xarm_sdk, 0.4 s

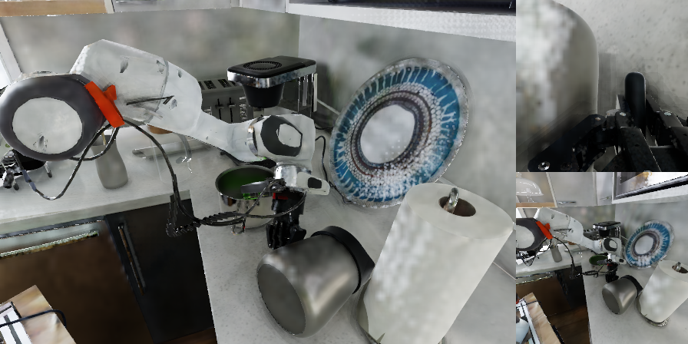R 505 -296 21, -63 -30 -72, 24 80 -54, 20. Camera 140 -559 536, 64 56 -52, 65 -76 -2
arm.set_servo_cartesian([504.5, -296.2, 21.0, -142.9, -25.5, 145.4])
arm.set_gripper_position(196)

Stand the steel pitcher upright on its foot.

arm.set_servo_cartesian([502.5, -294.3, 47.4, -143.7, -21.8, 145.0])
arm.set_gripper_position(3)
